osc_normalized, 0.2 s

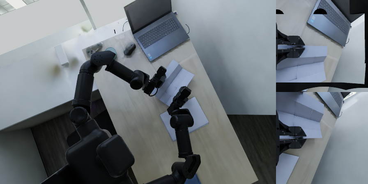R 622 39 89, 66 24 -71, 35 -94 1, 8. L 548 213 84, 53 19 -82, 34 -94 0, 9. Camera 254 87 1375, 6 9 -99, 83 -56 0

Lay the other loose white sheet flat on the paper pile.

[-0.068, -0.158, -0.004, 0.002, 0.004, -0.082, 1.00, -0.019, -0.143, 0.002, -0.001, 0.004, -0.075, 1.00]
